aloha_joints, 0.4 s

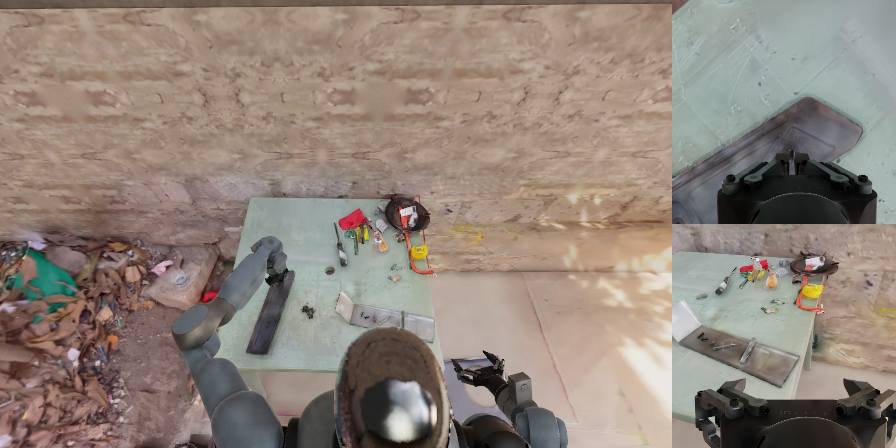R joints -118 72 69 135 26 -29 -30, 292 -326 176, 77 23 -59, 25 -97 -4, 103. L joints -3 -54 45 -58 -151 19 -69, 614 299 23, 12 2 -99, 73 -68 7, 7. Camera -84 56 1256, 64 1 -77, 1 -100 -1
[-0.055, -0.936, 0.781, -1.005, -2.634, 0.336, -1.205, 0.07, -2.065, 1.253, 1.208, 2.356, 0.462, -0.506, -0.531, 1.00]

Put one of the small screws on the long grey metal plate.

[-0.054, -0.936, 0.771, -1.005, -2.634, 0.335, -1.217, 0.18, -2.065, 1.253, 1.208, 2.356, 0.462, -0.506, -0.531, 1.00]
